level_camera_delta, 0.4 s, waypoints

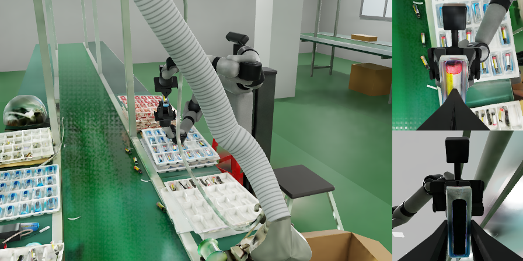R -143 489 1729, 5 -93 -35, -99 1 -17, 24. L -139 459 1714, -8 85 52, 99 -1 17, 0. Camera 864, 0 34 94, 100 0 0

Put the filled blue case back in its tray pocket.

R501498500500500500476 L504503477540501508540
